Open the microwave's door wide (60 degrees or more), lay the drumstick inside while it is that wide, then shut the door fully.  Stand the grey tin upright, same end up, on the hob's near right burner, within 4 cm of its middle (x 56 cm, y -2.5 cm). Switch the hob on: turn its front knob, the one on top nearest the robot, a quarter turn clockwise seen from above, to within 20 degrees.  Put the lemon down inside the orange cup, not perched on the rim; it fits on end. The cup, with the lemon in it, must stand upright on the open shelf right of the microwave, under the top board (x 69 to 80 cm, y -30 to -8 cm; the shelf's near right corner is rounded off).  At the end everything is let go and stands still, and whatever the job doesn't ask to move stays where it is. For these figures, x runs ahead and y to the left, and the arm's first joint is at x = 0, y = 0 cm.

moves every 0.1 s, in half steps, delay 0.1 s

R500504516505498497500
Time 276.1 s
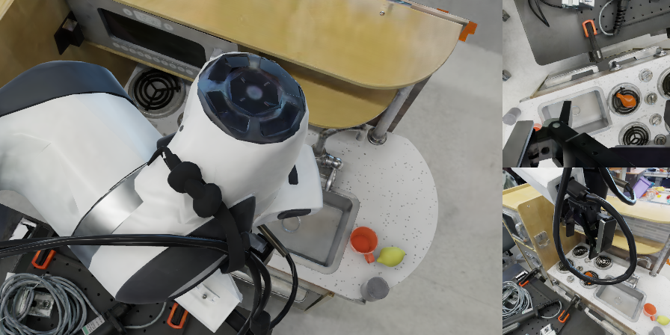C570 R487657282483598494422491562088e415557205

R498508534507496496500
R497514563515494491492
R493520587517492490492
R490520588519492490494
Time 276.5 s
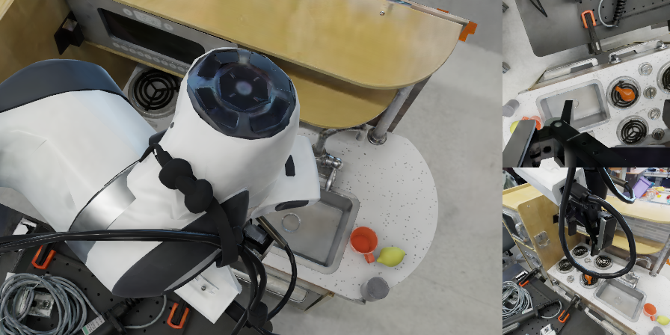C570 R488658288487599498420491560079e415557206

R489522592519490490493
R493522595521490489493
R492522597521490489500
R492524599522488487494
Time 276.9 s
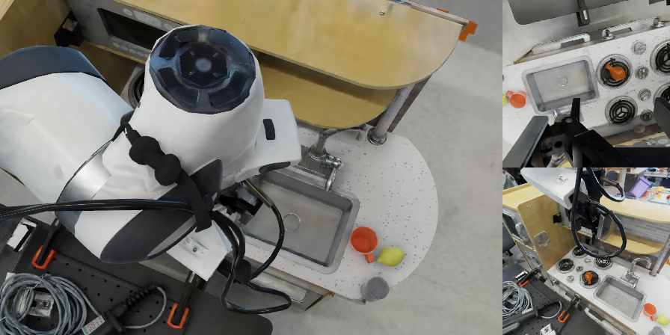C570 R487661302494600507417491555072e417557209

R493524601522488487494
R493524601522488487500
R493524601522488487494
R493524601522488487494
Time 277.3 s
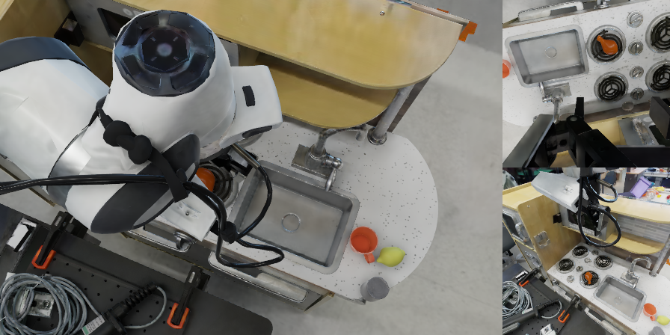C570 R486664316501598517414492551064e418558215

R494524599520488486495
R496524600520488484494
R495522602520488484494
R495522602520488484494
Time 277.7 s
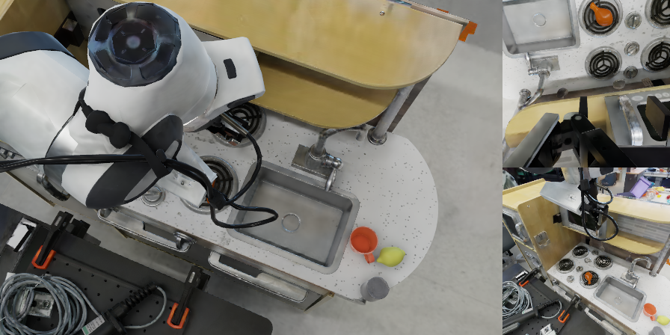C570 R485668330508596527411494546053e420558222

R498514574515490489500
R501512568513490491494
R504506565511492490494
R506504567511492490500
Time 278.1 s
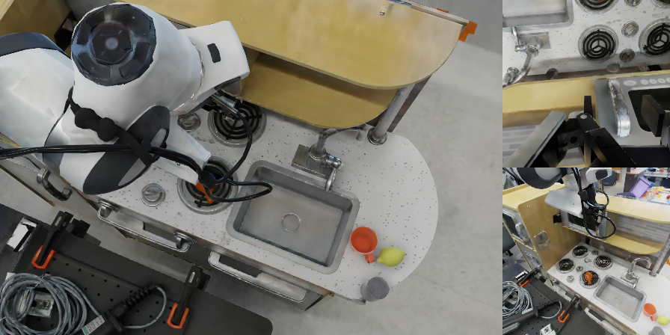C570 R484671340512593534409497542047e422560228

R503504563510492492500
R502506556510494492500
R503504546508494494500
R502502540505494495500
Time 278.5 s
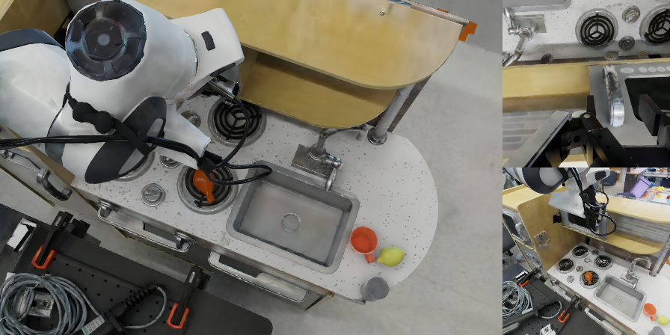C570 R484672346515591538408499540047e423561232

R503500536505496495500
R503498536505496495500
R503498536505496495500
R501500535505496495500
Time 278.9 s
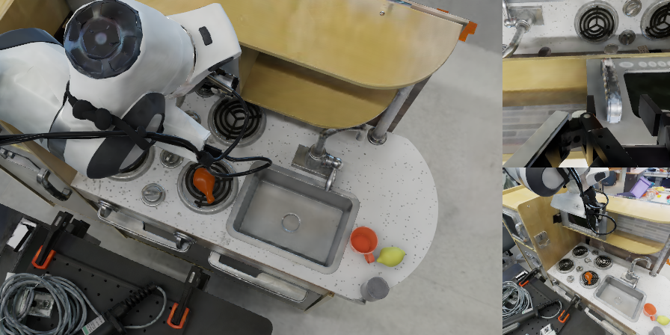C570 R484673349516590540408499539047e424561234

R502498532505496497500
R502498525505496497500
R503496519
R504496517
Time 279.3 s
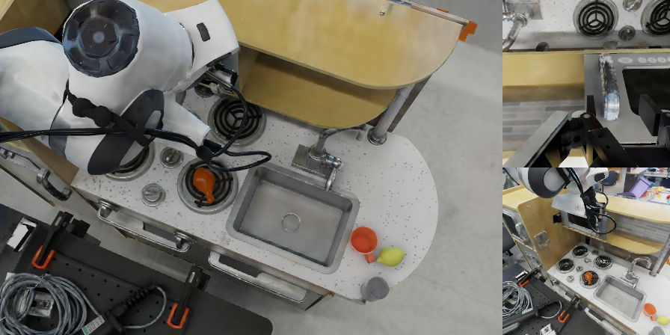C570 R484673351517590541408500539047e424562236

R502496515
R502496515
R503496513
R502498509
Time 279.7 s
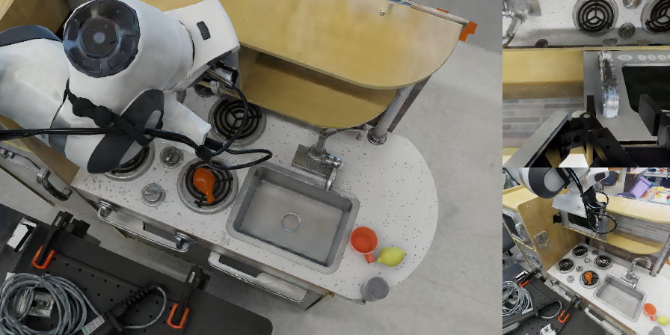C570 R484673352517589542407500538047e424562236

R500500506
hold
hold
hold
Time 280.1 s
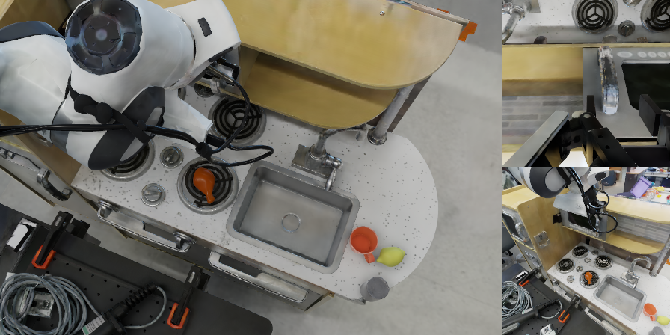C570 R484673353517589542407500537047e425562237

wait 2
R502514507
R507532514
R509546521
R512554526
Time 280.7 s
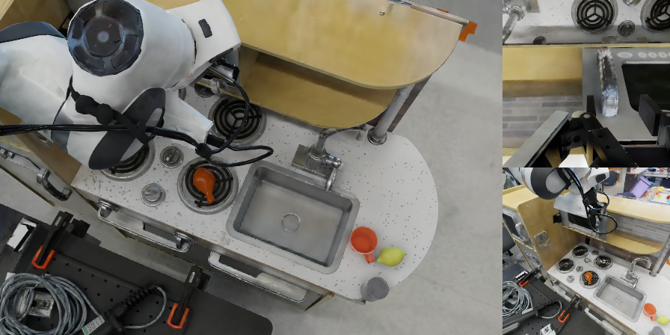C570 R485675354517589543407500537047e425563239

R513548524
R514536520
R513522514
R510510509
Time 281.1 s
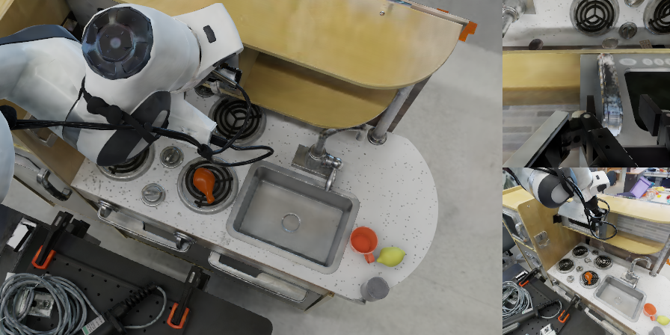C570 R485682357517589542407500537047e427566245

R509504504
R508500502
R506500500500500500460
R506500500500500500460
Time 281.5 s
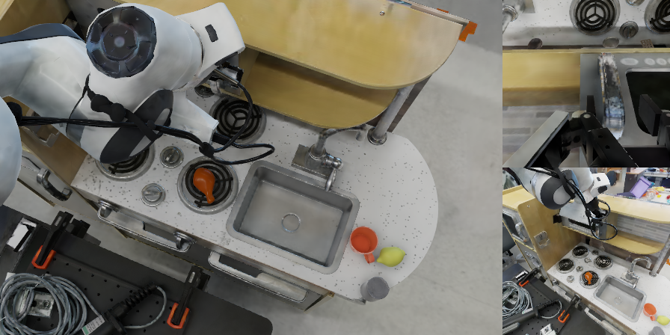C570 R486683358517589542407500537044e428567246

R507500498500500500460
R507500498500500500465
R502500500500500500474
R500500502498500500477
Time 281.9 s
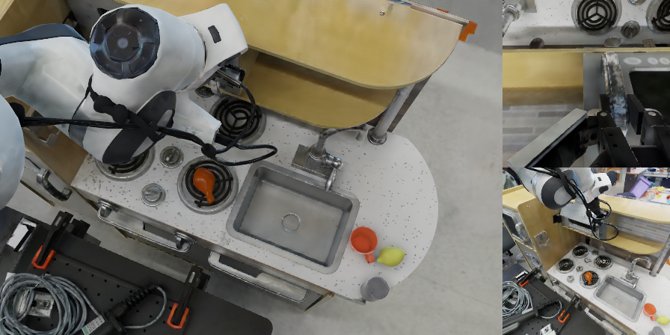C570 R486683357517589542407500537023e428567246

R500500502498500500477
R500500502498500500477
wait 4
R491500487498506501490
R482500475495512503490
R465500450490524506490
R449502425488536507490
R447500425488534507490
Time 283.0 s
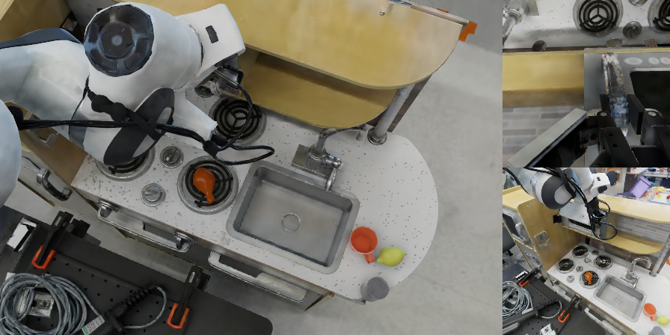C570 R486683355520590539410501543023e426566245

R433500413487536511490
R422500406486540513490
R428500418489536512490
R418500416489538512490
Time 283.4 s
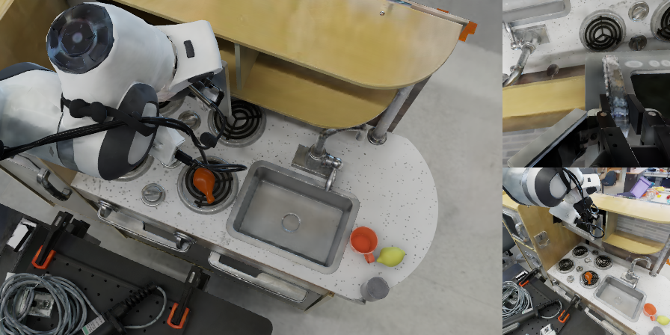C570 R480683346523592531418501558023e423563239

R410500416491540512490
R418500426491534512490
R407500425491536512490
R401498428491538512490
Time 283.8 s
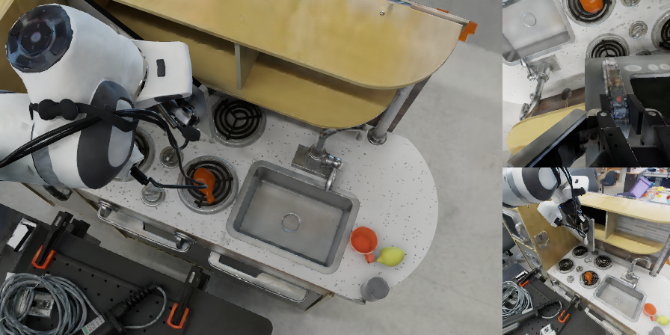C570 R472683338523595523429500570023e421560232

R408498438493534511490
R402498440493536511490
R395498443493538511490
R405498451496532509490
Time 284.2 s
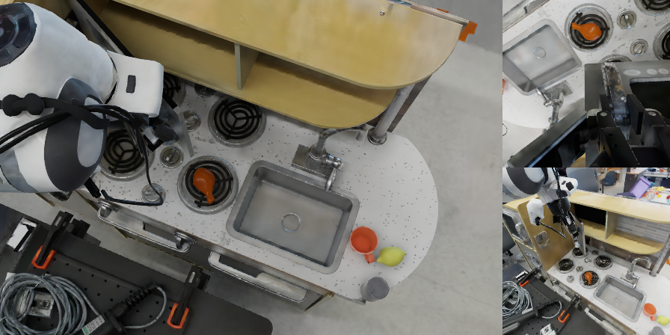C570 R462683330521597515443500582023e419559226

R398498454496534509490
R391498458496536509490
R402498465496532507490
R394498469498534510490
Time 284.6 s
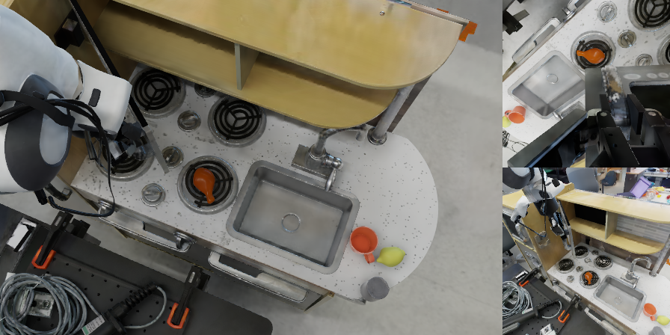C570 R452683325519598508457501590023e418558221

R387498472499536512490
R400498479499532512490
R395496484501534513490
R394496488501534513490
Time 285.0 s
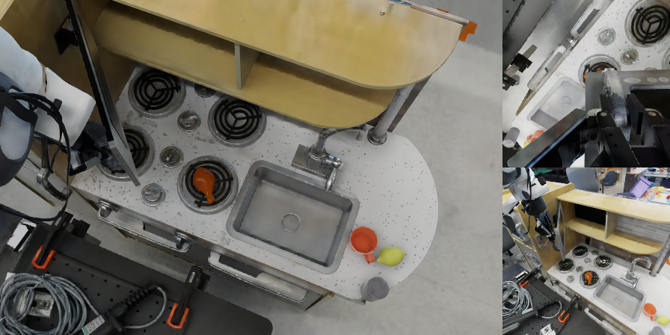C570 R440683321515599503472502596023e416558218

R403496492501532511490
R410496496502530509490
R421496501504526509490
R429496503504524507490
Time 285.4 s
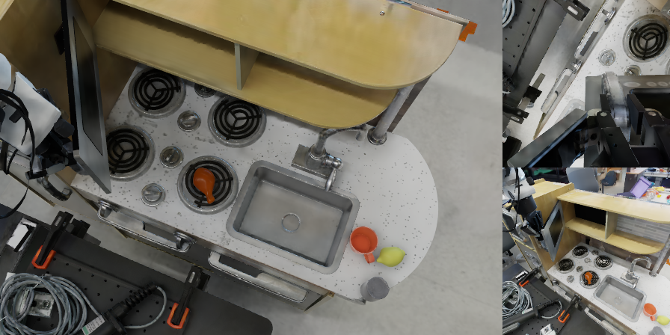C570 R429683319510599500486502599023e415557217

R439496505502520507490
R447496505503518505490
R459496506503514503490
R466496506503512503490
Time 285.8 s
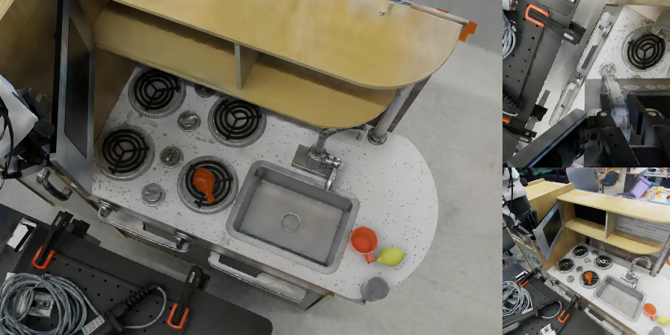C570 R423683319507600499494501600023e414557217

R468496504501512502490
R468496504501512502490
R466496504501512502490
R470496505501512502490
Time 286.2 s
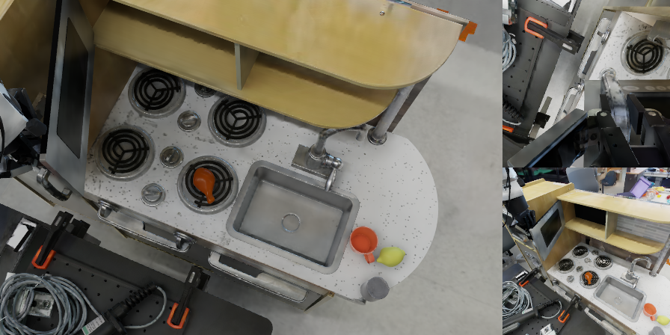C570 R420683319506600499497501600023e414557217

R476496504501510502490
R481496503500508500490
R485496502500506500490
R487496503
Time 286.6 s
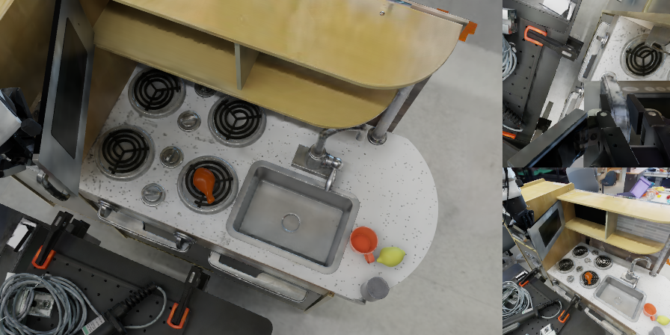C570 R418683319505600500499501600023e414557217

R489496503
R489496503
R491496502
R495496503
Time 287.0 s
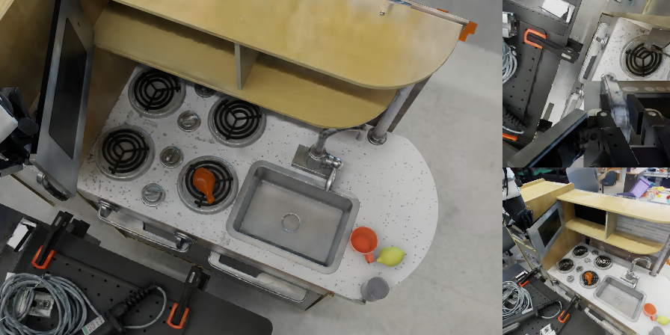C570 R417683320505600500501500600023e414557217

R500496502
R502496500
R504496501
R504496501
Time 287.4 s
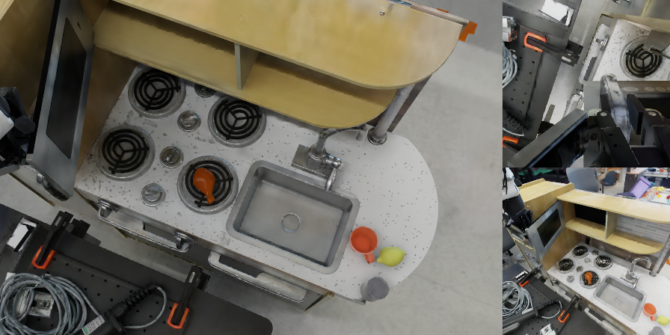C570 R416683320505600500502500600023e414557218

R504496501500500500522
R504496501500500498522
R504496501500500498522
R504502493498500500515
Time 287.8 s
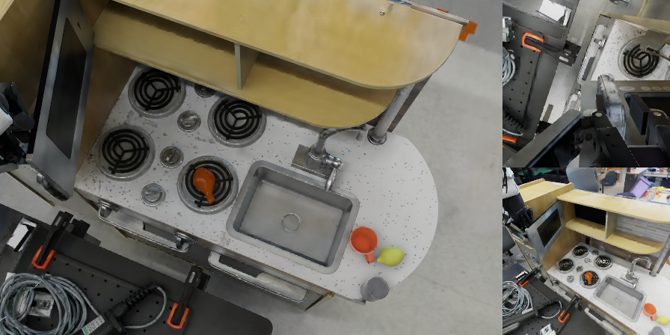C570 R416682322505600501502499600039e414557218

R506508485496500499507
R504510484
R503510486
R504508491
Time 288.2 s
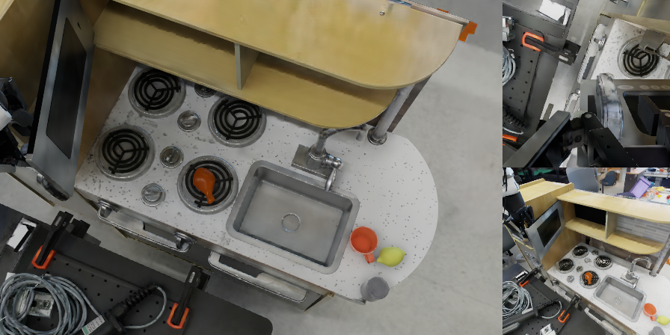C570 R416682321505600499502500600046e414557218

R504508493
R503506495
R503502497
hold
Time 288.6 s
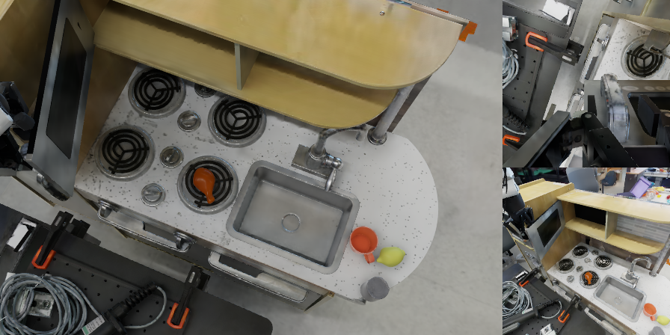C570 R416683320505600498502502600046e414557218

R503480503
R503458503
R503414503
R504376501
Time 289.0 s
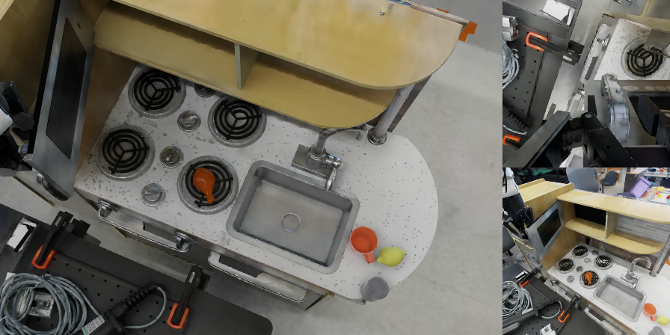C570 R416680320505600498502501600046e414557215

R521364507504486501500
R536372511505472503500
R556414514507460506505
R570452516506452508505
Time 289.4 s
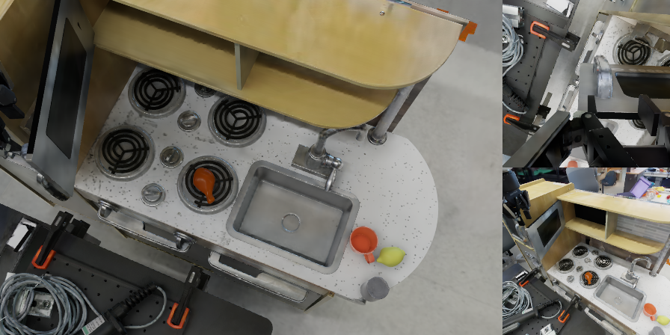C570 R421663322504600502492498600047e416557208

R576480519506448508507
R574492525506446508500
R570494532511444507506
R569494538513444507500
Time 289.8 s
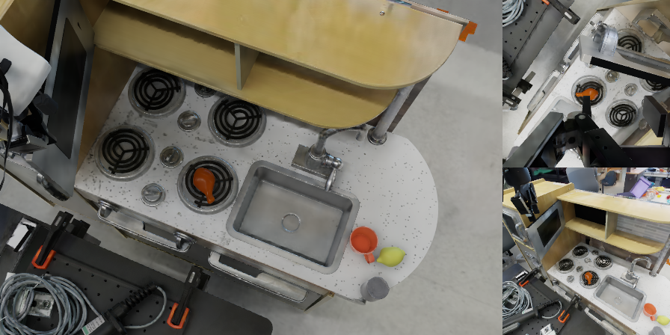C570 R434661323501600506466495594055e418558206

R566498539513444507505
R566502541513444507500
R566508541513444505505
R564514543513446505500
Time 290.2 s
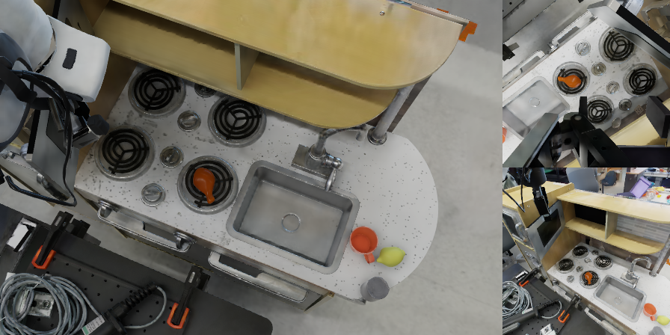C570 R445661325496599511441489580061e420558208

R562524542516446504500
R560532542516446504500
R556544541516444502500
R554554540516444500500
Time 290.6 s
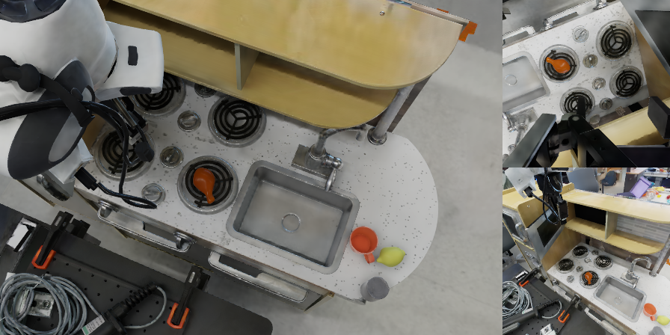C570 R455666328491598516422483560063e422558213

R548566537517448498505
R545576534517450498505
R533564531515462498500
R528570528514466495500
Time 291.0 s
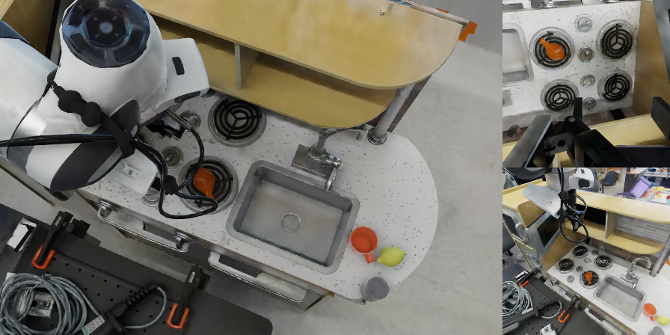C570 R462677329485597520410479537068e422559222

R524576527514468495500
R523584522514466495500
R522566520512476495500
R525570517512476495500
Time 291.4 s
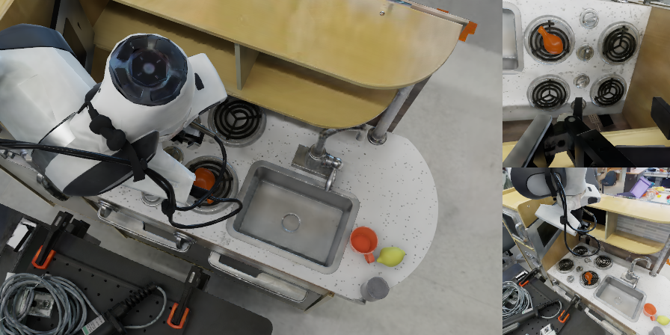C570 R464688330483596523405478521068e422561232

R526574519512474493500
R531584518514472493500
R528570519512478495500
R530576520512476493500
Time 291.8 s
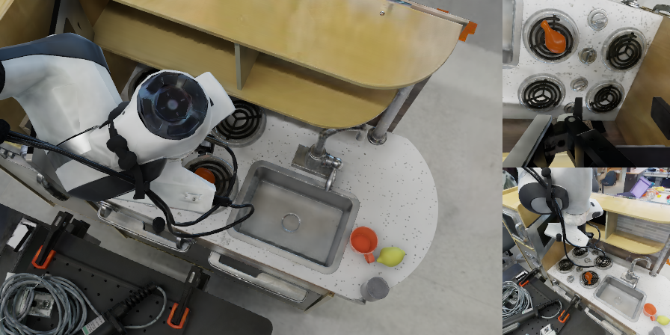C570 R466699329480595525403478507068e421564242

R530580522514474493500
R532590522514472493500
R530576522512478493500
R530580522512478493500
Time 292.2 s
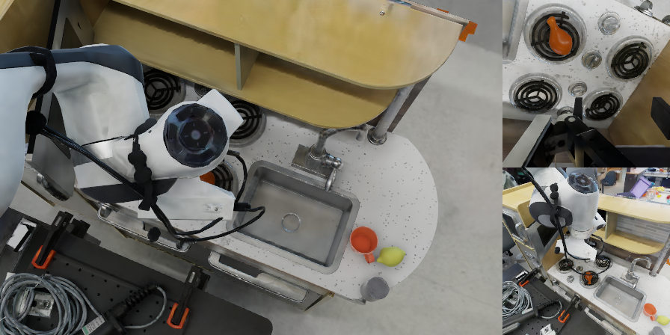C570 R469710329478594527402480493068e423569251

R529584524514474493500
R530592522516472494500
R528576521514478495500
R528580521514478495500
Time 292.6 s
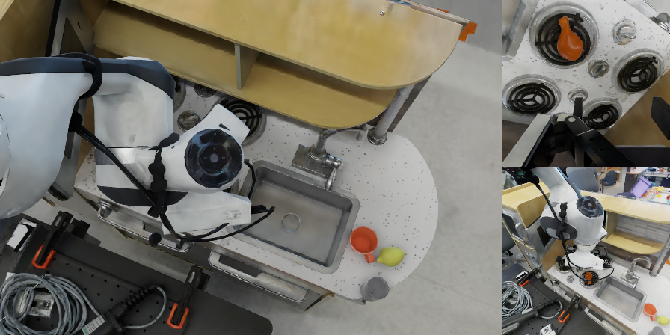C570 R472722329477593529404483479068e427575260

R525584523516476496500
R525592525518472494500
R521578522516478496500
R521576522515480498500
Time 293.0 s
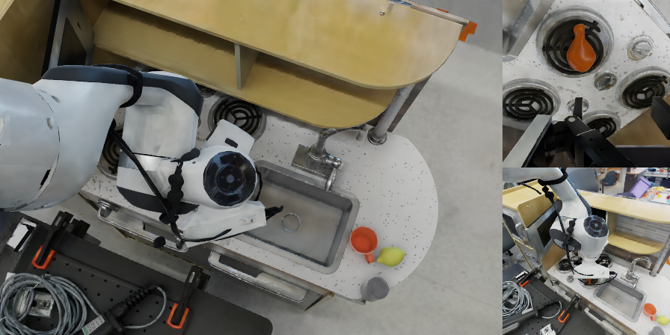C570 R474734328476592531407487466068e432582266

R521570524515480498500
R518564525515482498500
R516558525515484498500
R515550524513488497500
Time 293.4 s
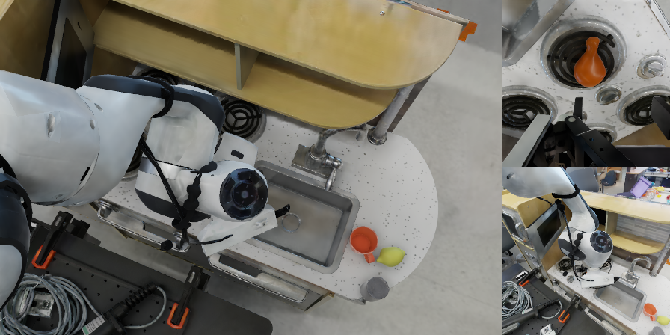C570 R476743328474591532411490456068e436589271

R513536524511492499500
R511530523511494499500
R509524523511494499500
R507522522510496500500
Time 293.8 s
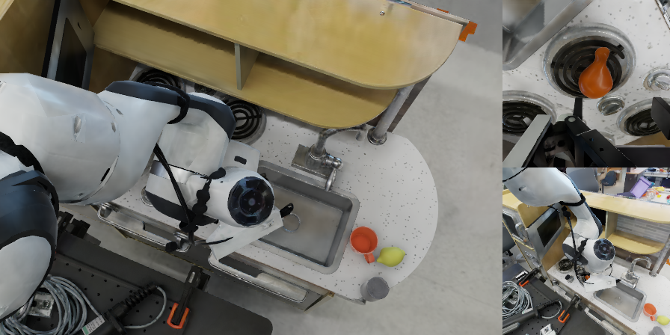C570 R478748328473591533413492451068e439593273

R507522520510496500500
R507524520510496500500
R507524520510496500500
R507518520508498500500
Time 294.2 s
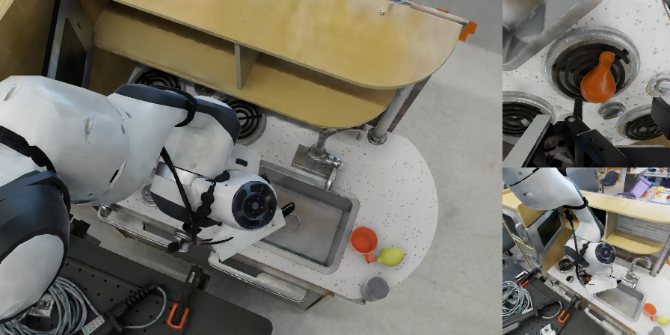C570 R478750328473590534415493448068e440595274

R505512520508500500500
R503508519506502500500
R503504519506502501500
R503504519506502501500
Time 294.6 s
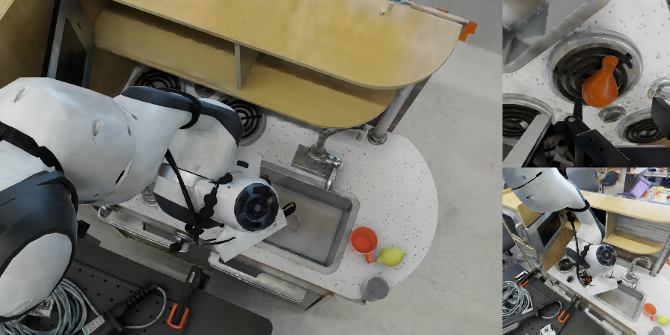C570 R478751329472590534415494447068e441597275

R503504519506502501500
R502504515
R502504509
R501502504
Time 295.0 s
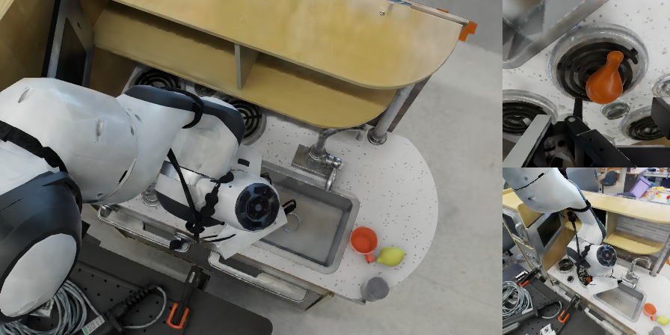C570 R479752331472589536415495448068e442597275

hold
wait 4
R495514505
R491528512
R488542516
